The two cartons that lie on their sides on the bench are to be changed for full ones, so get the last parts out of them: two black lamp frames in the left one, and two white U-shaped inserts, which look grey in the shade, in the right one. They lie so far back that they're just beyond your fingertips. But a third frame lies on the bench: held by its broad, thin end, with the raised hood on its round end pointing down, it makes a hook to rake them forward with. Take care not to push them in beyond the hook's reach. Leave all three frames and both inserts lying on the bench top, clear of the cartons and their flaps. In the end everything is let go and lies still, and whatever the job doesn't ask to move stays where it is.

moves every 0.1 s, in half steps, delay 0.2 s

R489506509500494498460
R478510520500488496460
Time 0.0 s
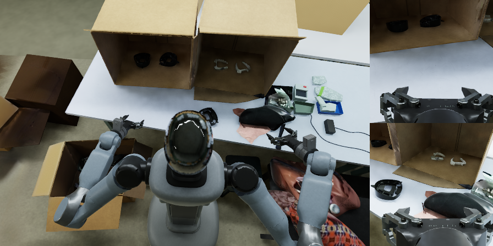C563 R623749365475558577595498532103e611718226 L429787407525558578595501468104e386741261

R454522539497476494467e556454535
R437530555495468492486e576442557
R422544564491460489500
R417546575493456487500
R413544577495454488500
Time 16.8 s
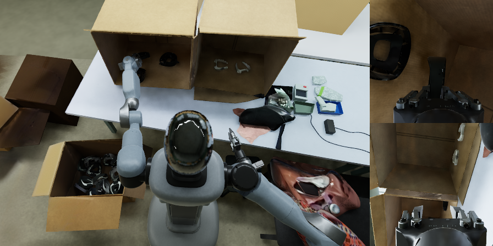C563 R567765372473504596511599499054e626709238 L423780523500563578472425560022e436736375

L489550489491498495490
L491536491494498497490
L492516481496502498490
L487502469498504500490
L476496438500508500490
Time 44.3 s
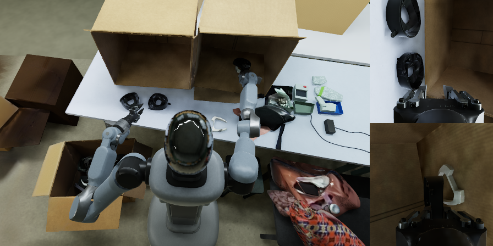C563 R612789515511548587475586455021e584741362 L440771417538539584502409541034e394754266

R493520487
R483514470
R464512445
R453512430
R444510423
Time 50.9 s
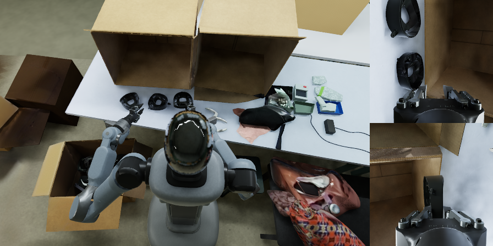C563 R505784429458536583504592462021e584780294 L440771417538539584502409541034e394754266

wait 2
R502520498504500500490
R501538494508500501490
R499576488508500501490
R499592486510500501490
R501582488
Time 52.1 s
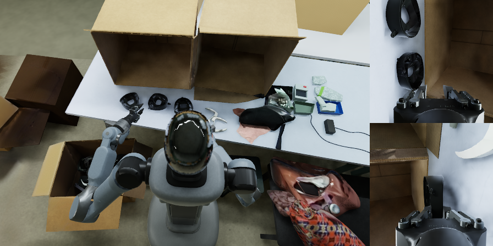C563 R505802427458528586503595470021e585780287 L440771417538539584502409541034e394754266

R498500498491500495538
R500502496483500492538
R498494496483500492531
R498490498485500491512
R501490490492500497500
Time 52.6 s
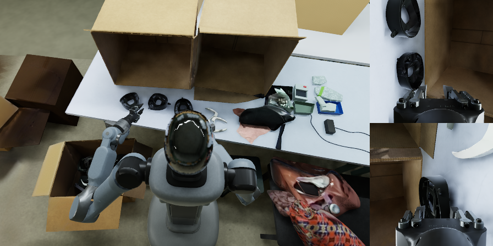C563 R506803427460539583508591460055e585780288 L440771417538539584502409541034e394754266

R506490481e521492492
R522500456e535486464
R528498439
R528478437
R528456443
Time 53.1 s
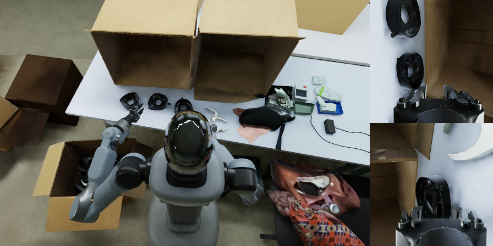C563 R509803419460543581510590457057e590778285 L440771417538539584502409541034e394754266

R523434451
R518426456
R511436471e508492475
R506460481e500496480
R503482492
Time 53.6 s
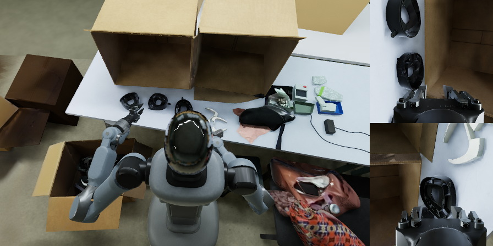C563 R515789407460543581510590457057e597773276 L440771417538539584502409541034e394754266

R502492498
hold
hold
hold
hold
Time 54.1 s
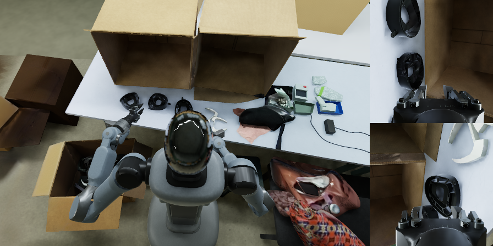C563 R515787406460543581509590457057e597773274 L440771417538539584502409541034e394754266

hold
hold
hold
hold
hold
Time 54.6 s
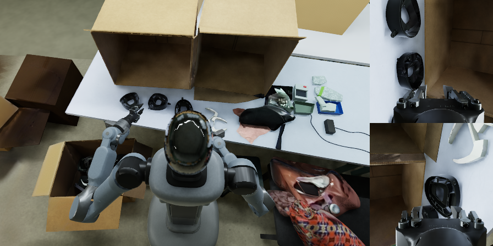C563 R515787406460543581509590457057e597773274 L440771417538539584502409541034e394754266

hold
hold
hold
hold
hold
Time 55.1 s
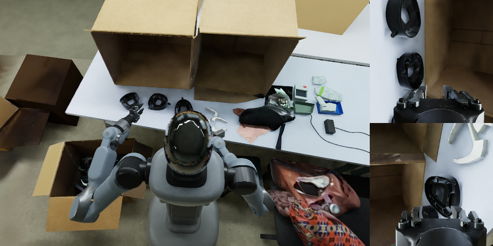C563 R515787406460543581509590457057e597773274 L440771417538539584502409541034e394754266

done
